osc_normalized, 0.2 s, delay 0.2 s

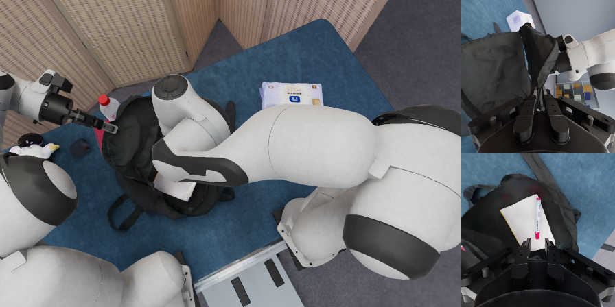R 312 32 191, -9 10 -99, -92 -40 5, 28. L 420 190 295, -57 -74 -36, -38 -16 91, 8. Camera 26 0 1036, 26 -11 -96, -38 -92 0

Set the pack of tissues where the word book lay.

[0.081, -0.135, 0.066, 0.001, 0.006, -0.096, 0.34, 0.000, 0.000, 0.000, 0.000, 0.000, 0.000, 1.00]
